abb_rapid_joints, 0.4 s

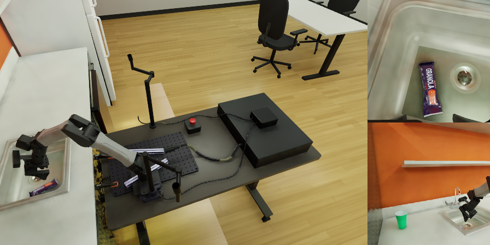R joints -23 137 109 -35 -19 -33, 501 -182 127, 51 13 -85, 25 -97 1, 73. Camera -8 646 1117, -21 -69 -70, -96 29 0
MoveAbsJ [-23.3,137.4,108.7,-35.1,-18.6,-33.4], vmax, fine, tool0;
g_MoveTo 72.6;

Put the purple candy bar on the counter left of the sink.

MoveAbsJ [-22.9,149.4,116.2,-34.7,-18.8,-36.1], vmax, fine, tool0;
g_MoveTo 73.2;
